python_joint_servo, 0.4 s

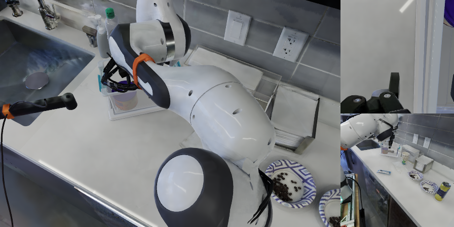R joints -1 60 68 -77 -50 103 97, 521 489 136, -9 4 -100, 53 85 -1, 50. Camera 156 31 851, 40 40 -83, 71 -71 0
arm.servo_j([-0.019, 1.050, 1.183, -1.350, -0.872, 1.795, 1.695])
arm.gripper.move(0.050)

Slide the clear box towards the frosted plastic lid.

arm.servo_j([-0.018, 1.057, 1.182, -1.348, -0.872, 1.802, 1.687])
